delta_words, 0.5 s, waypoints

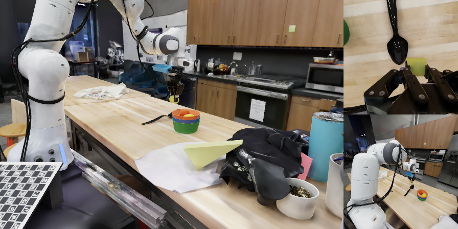R 16 255 1210, -3 100 -1, -50 -1 87, 30. Camera 344, 0 27 96, 100 -1 0

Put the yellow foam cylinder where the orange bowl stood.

R left 157 up 5 away 81 ccw 10 tipright 2 close 30
